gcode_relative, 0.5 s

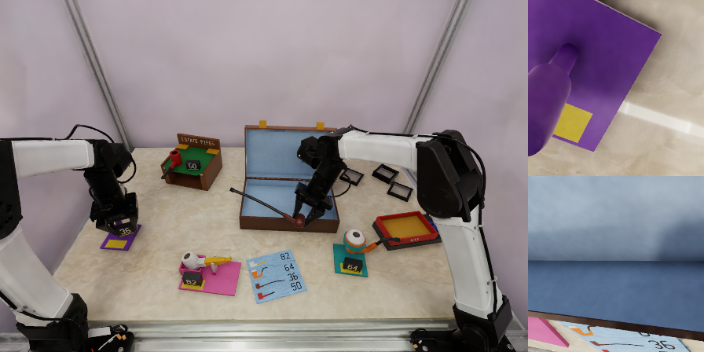R 293 -80 83, -31 41 -86, -32 -89 -31, 29. L 272 393 74, -5 0 -100, 37 -93 -2, 43. Camera -172 28 638, 76 -1 -65, -1 -100 1

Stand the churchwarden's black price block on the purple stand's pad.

T1 G91 G1 X-10.7 Y5.7 Z-9.4 A1.4 B1.9 C-0.9 S0.0
T2 G91 G1 X-8.4 Y29.0 Z-5.0 A0.0 B0.0 C-13.8 S0.0
